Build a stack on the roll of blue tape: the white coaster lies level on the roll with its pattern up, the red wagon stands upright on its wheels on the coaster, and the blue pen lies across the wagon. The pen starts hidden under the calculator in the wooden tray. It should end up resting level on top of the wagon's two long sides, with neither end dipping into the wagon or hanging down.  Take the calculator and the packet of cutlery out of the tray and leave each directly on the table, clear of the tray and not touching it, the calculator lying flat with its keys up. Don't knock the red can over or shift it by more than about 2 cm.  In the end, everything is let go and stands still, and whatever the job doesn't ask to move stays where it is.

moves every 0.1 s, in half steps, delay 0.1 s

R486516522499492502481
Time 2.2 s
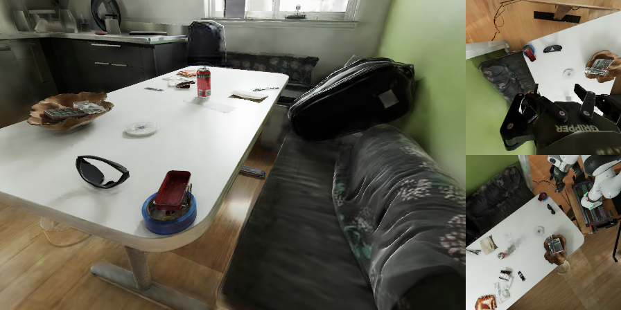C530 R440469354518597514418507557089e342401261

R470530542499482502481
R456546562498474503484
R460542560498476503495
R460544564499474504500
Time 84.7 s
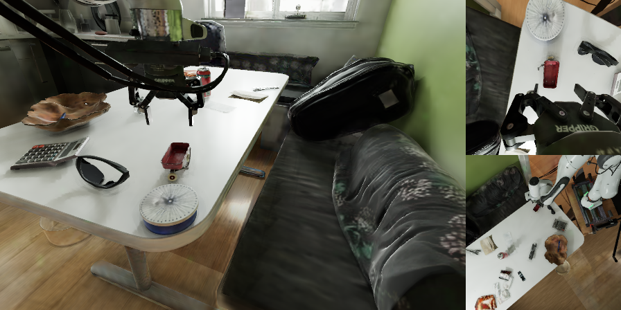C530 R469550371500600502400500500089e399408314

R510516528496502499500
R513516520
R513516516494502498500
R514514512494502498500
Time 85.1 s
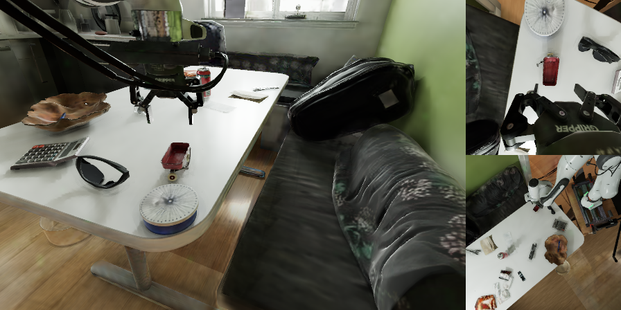C530 R469550373500600503400500499089e400408315

R514514512494502498500
R513514509496502499500
R513514509496502499500
R513514509
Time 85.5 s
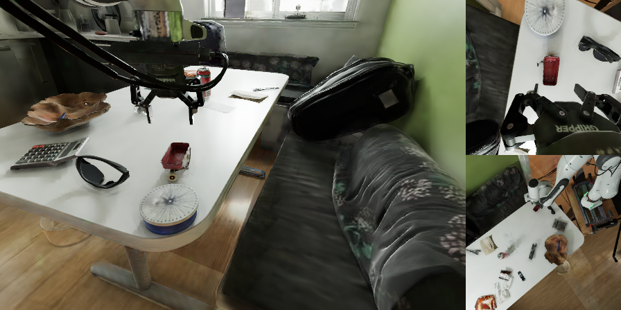C530 R469550374500600502400500500089e400409315

R510510507
R507506504
hold
hold
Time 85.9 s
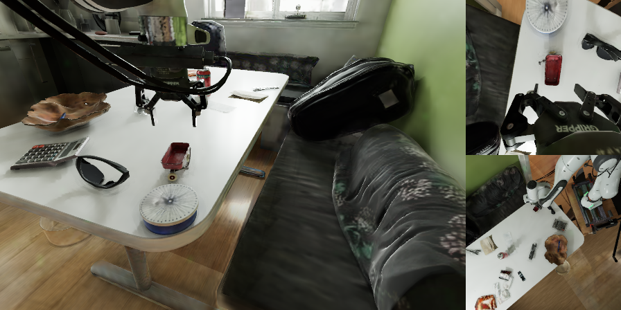C530 R471552375500600501400500500089e402410317

R499496494
R498496496
R497496498
R497496498
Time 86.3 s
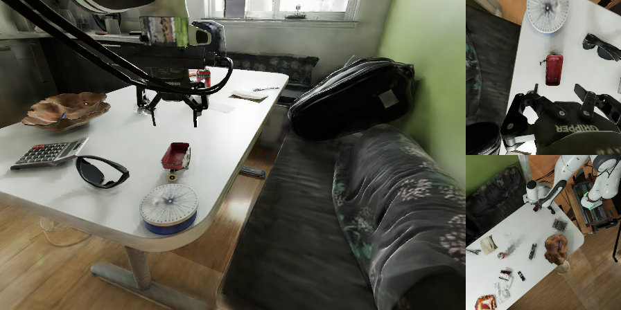C530 R471552375500600500400500500089e402411317

R497496498
R497496498
R497496498
R497496498
R498522492500502500483
R499540490500504500483
R502556487500504500486
R503552492
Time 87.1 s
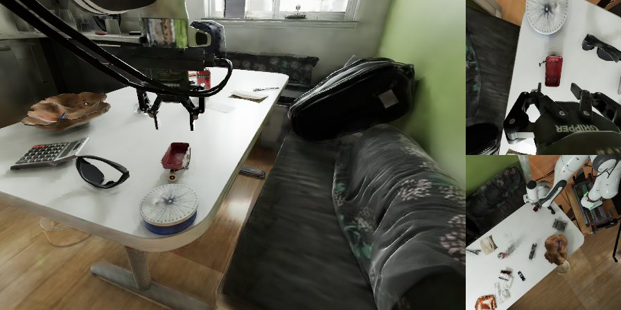C530 R470555373499600499400499501072e403412318

R507554500
R509552504
R510548507
R510544507
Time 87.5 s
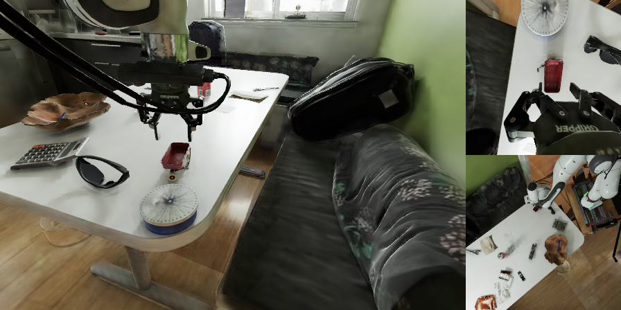C530 R470560372498600499400498501072e405414319

R512540508
R513538509
R512536511
R514536512
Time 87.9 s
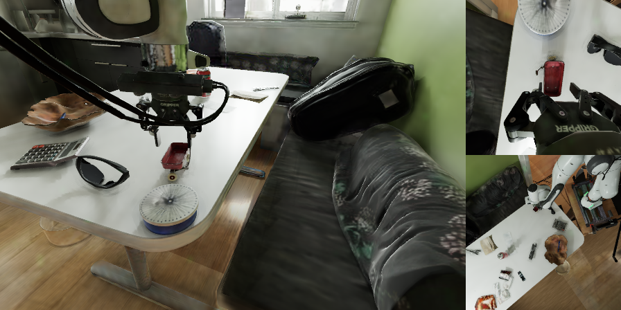C530 R469563372498600499400498501072e406415320

R514532512
R514526512
R516520513
R516516513
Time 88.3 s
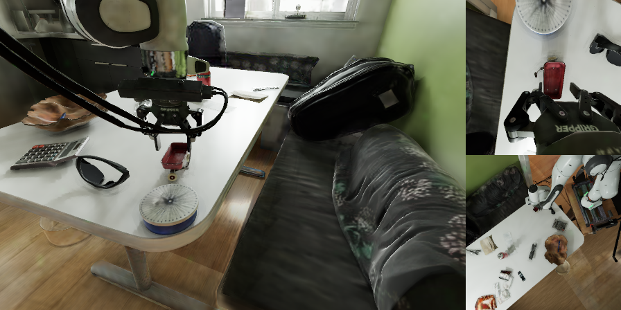C530 R469565371498600499400498501072e407416321

R516516513
R516516513
R512516511
R508512506
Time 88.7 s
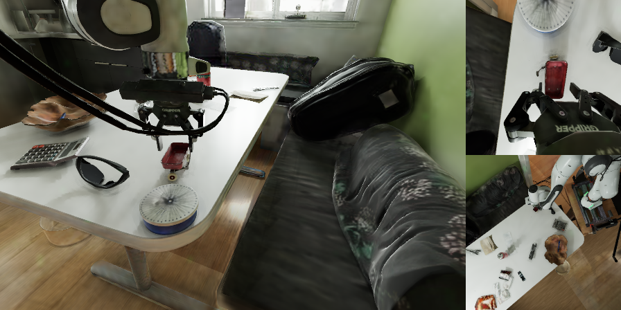C530 R471566372500600500400500502072e408417321

R505508503
hold
hold
R500494500
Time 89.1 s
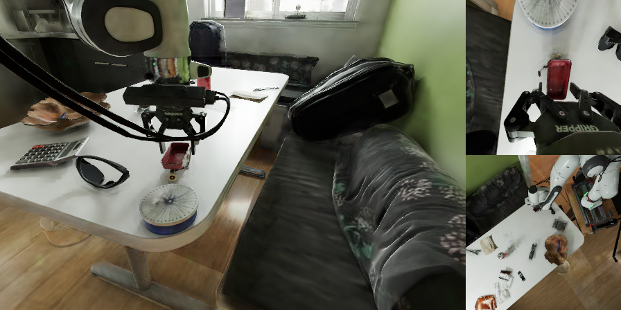C530 R471568373500600500400500502072e409418322

R498496499
R497496498
R497496498
R497496498
R497496498
R497496498
R497496498
R497496498499500502460
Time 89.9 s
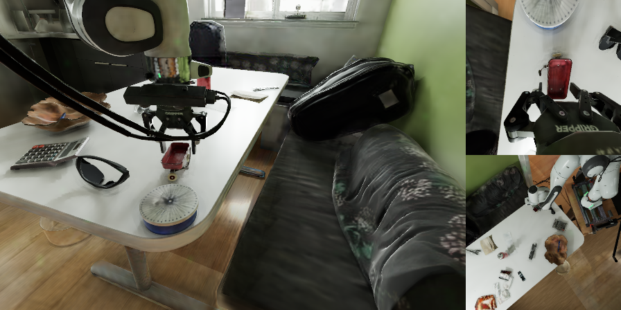C530 R472568373500600501400500502072e409418322

R497496498499500502460
R497496498499500502460
R497496498499500502460
R497496498499500502460
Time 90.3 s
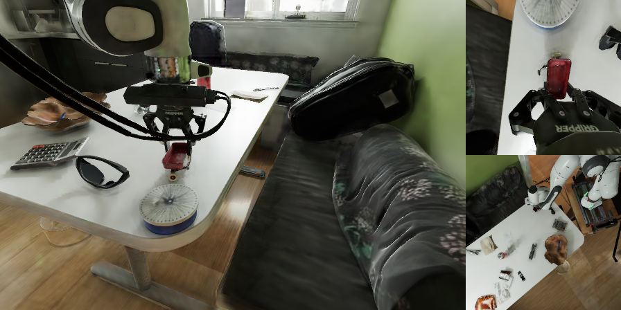C530 R472568373500600501400500502051e409418322

R495496497499500502460
R497496498499500502460
R497496498
hold
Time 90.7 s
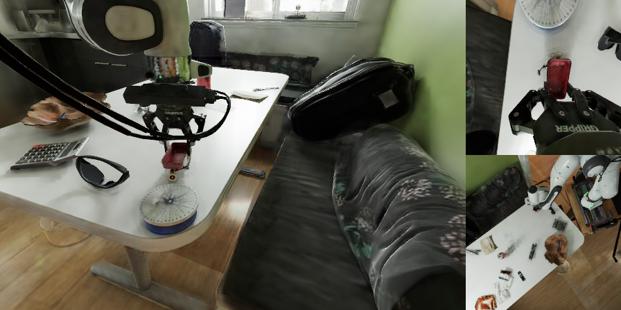C530 R471567373500600500400500502051e409418322

hold
hold
R498456499
R498410499
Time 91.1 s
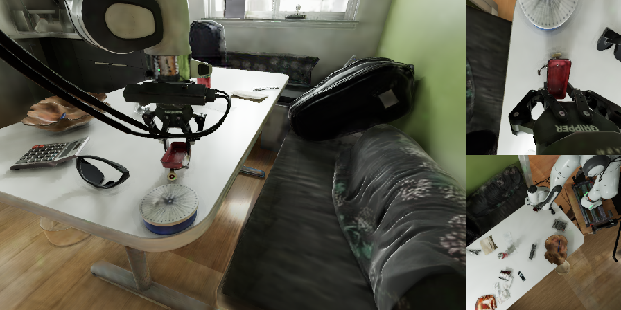C530 R471567373499600500400499502051e407416321

R504386472
R506376444
R507414413
R506456393
